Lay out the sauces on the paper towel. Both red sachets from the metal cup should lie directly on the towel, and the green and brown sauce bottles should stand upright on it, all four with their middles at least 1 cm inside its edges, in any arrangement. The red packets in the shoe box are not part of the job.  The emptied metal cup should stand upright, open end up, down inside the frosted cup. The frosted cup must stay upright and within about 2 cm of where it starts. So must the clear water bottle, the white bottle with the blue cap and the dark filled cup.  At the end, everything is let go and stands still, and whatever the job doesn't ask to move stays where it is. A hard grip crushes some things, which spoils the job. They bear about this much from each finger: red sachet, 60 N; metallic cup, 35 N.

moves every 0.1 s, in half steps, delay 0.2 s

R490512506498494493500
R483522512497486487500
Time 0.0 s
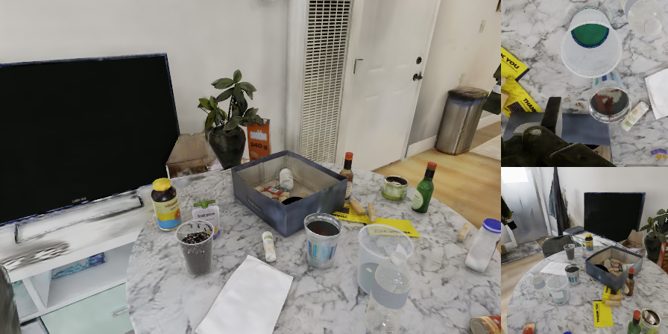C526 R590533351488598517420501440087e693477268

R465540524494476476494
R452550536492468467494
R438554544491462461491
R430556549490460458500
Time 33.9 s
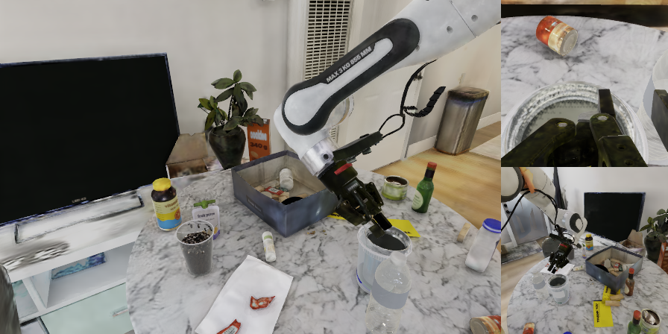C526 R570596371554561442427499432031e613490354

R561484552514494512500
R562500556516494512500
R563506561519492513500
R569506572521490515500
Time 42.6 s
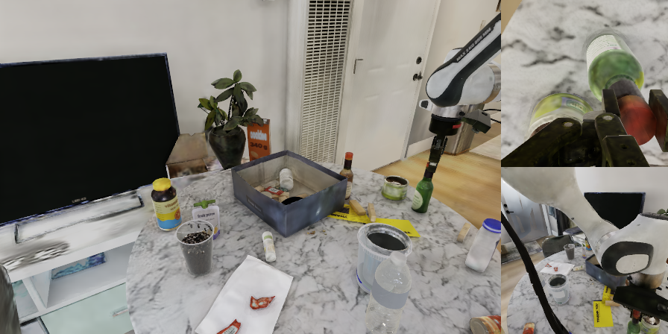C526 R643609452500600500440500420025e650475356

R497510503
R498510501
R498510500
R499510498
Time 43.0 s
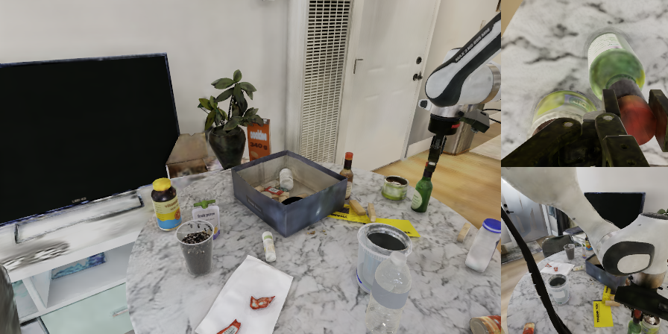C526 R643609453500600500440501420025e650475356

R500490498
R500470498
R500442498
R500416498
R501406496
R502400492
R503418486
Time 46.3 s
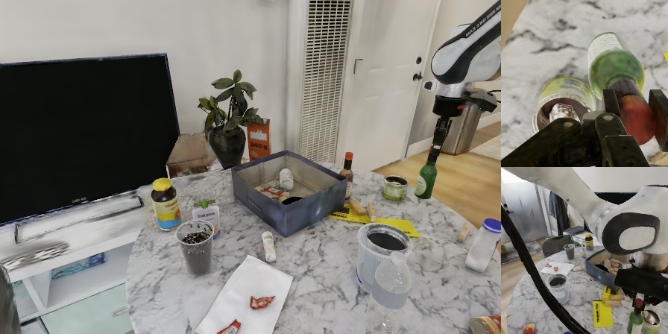C526 R643595452500600500440500420024e651470349

hold
hold
hold
hold
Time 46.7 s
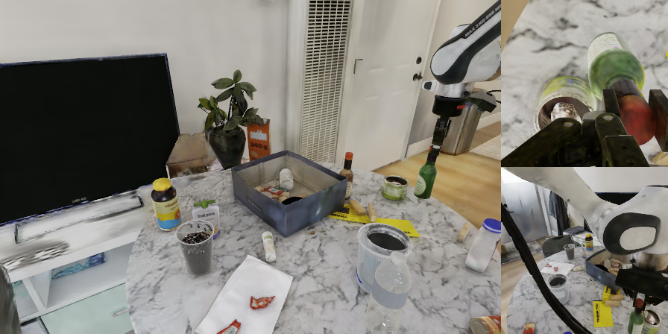C526 R642595453500600500440500420024e651470349

hold
R500472498
R500446498
R490404489
R479368478
R446360458
R417366443
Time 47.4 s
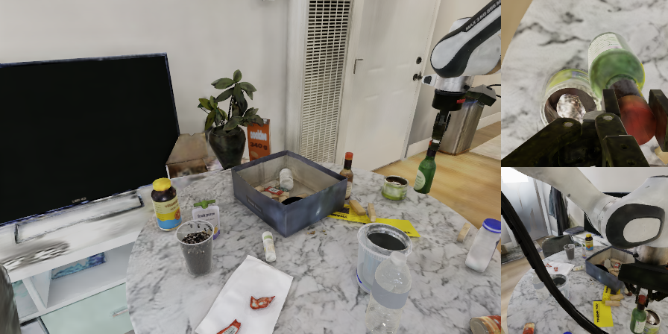C526 R642587455500600501440501420024e651469347

R401404433
R400440430
R408468432
R440488442
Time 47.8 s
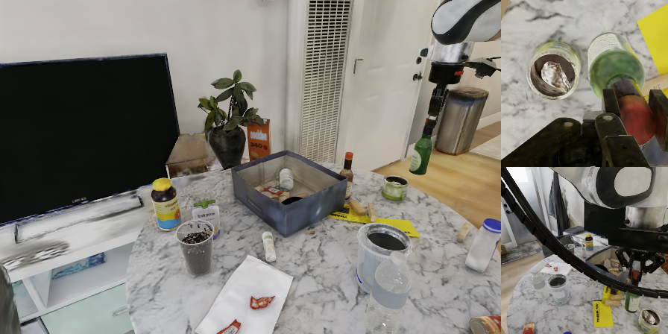C526 R627569449500600502440501420024e650464338

R444496443
R441496440
R429496435
R442494443
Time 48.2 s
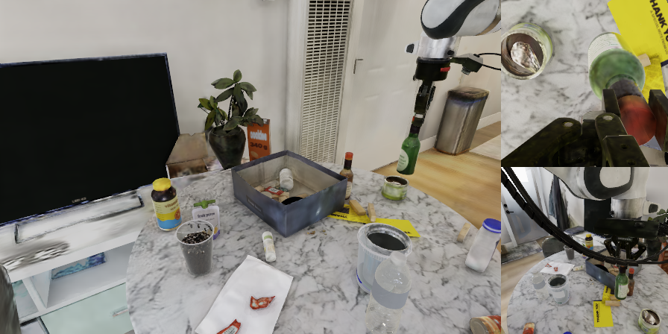C526 R618569445500600501440501420024e648463335

R438492442
R436492441
R429492437
R443492445
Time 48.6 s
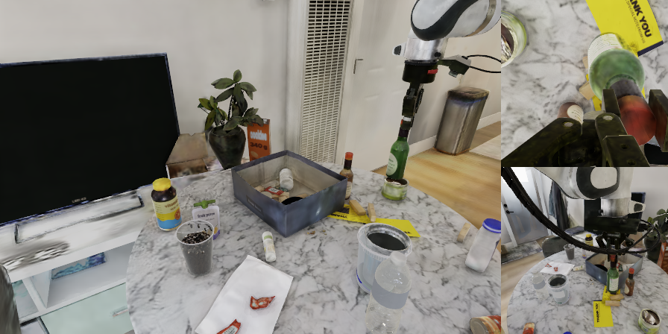C526 R607569440500600500440500420025e647463333

R442492444
R440492444
R430494440
R447494448
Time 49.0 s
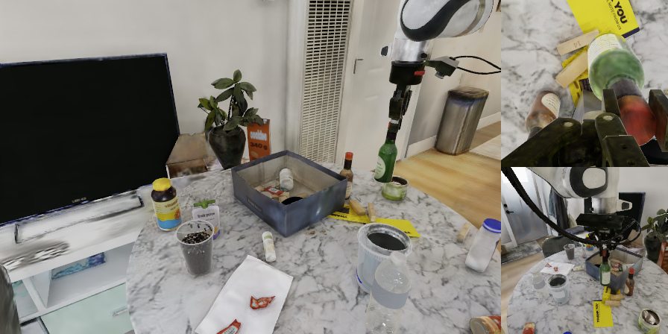C526 R595569434500600500440500420024e645463332

R443494447
R441494446
R429494444
R444494451
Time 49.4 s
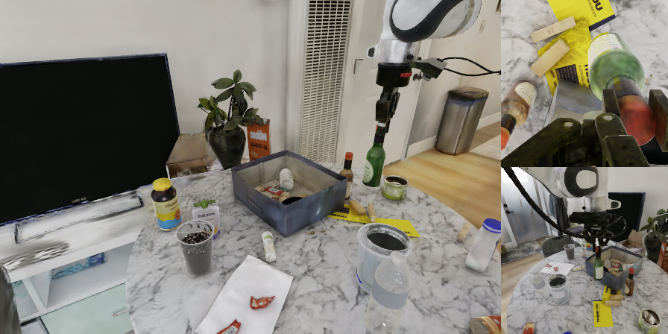C526 R586569429500600500440500420025e643463331

R440494452
R437494456
R427494453
R439494462
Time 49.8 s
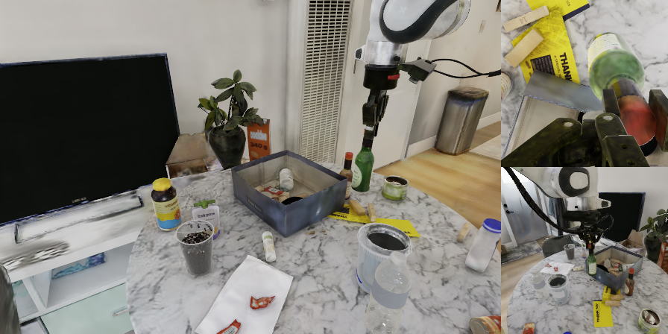C526 R576569423500600500440500420025e642463330

R435496463
R429498462
R419500460
R436502466
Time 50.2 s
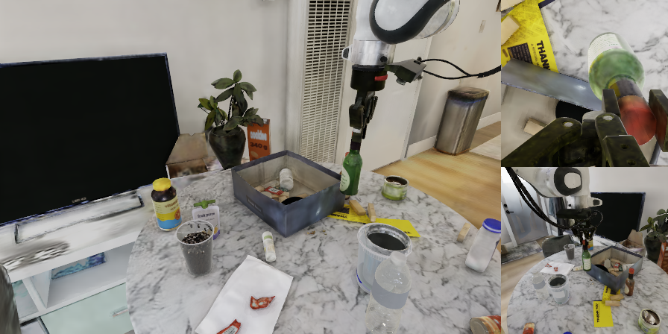C526 R566568417499600501440501420025e639463330

R433502463
R431500462
R420500458
R436498466
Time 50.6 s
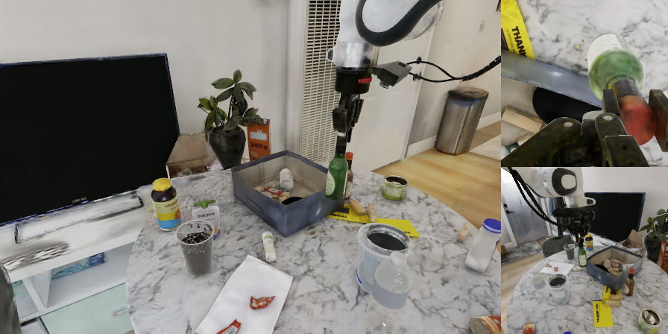C526 R555568412499600502440501420025e636464331

R433500463
R431500462
R420500458
R434500465
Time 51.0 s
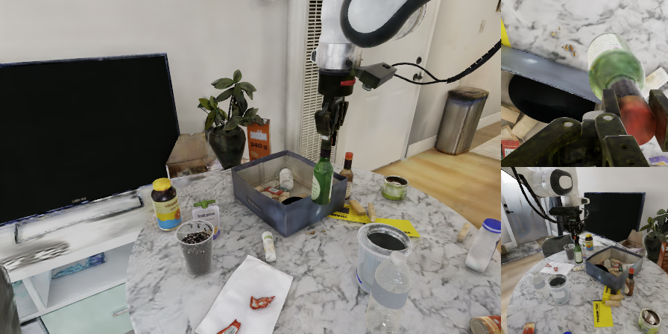C526 R543568407499600502440501420025e632466333

R431500462
R429500462
R420500458
R434500465
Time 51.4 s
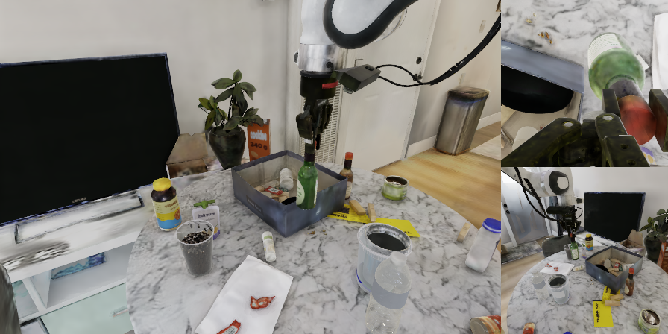C526 R532568402499600501440500420025e628469335

R431504462
R427504462
R418506457
R435504463
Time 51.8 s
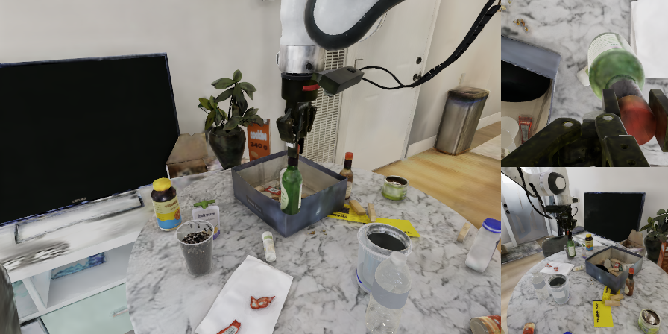C526 R523568398499600501440500420025e624471337

R431512462
R429518462
R419522460
R435520463
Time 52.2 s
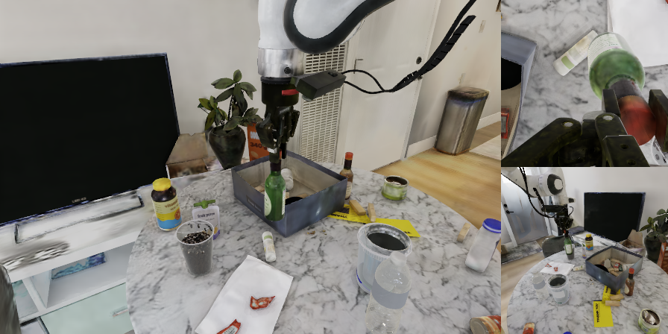C526 R513569393499600501439500420025e618476339

R438536466
R442550467
R440562467
R451550472
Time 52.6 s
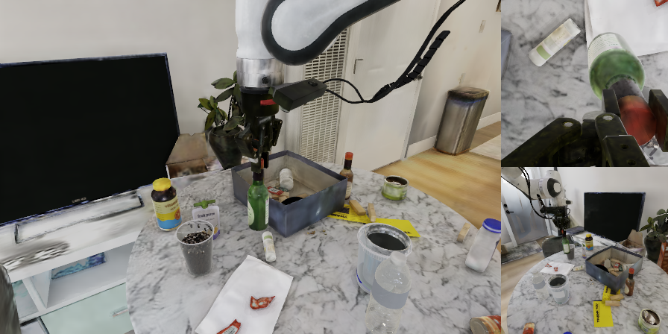C526 R504574388499600501439500420025e612481341

R464562479
R477572486
R483586492
R487570493
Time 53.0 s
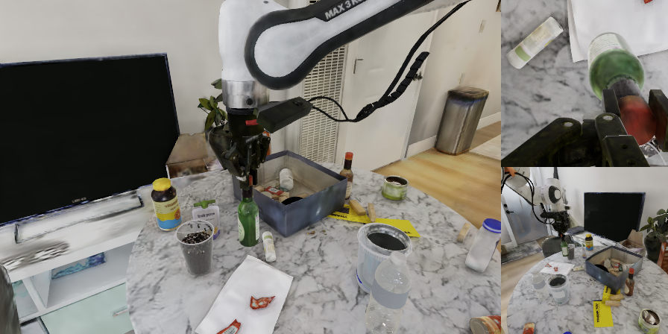C526 R498585386500600500439500420025e606487343

R490574491
R494570490
R494568490
R498554489
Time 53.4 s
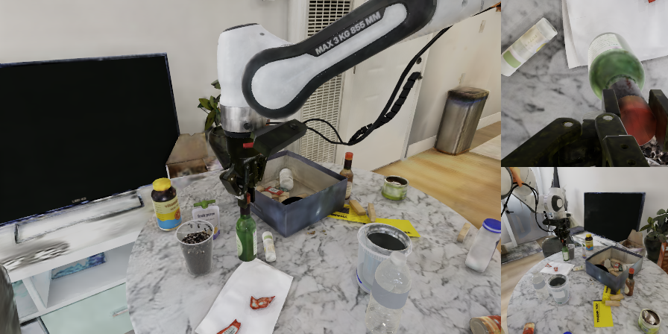C526 R497594386500600499439499421025e604491345

R499548487
R501540488
R501536488
R503532488
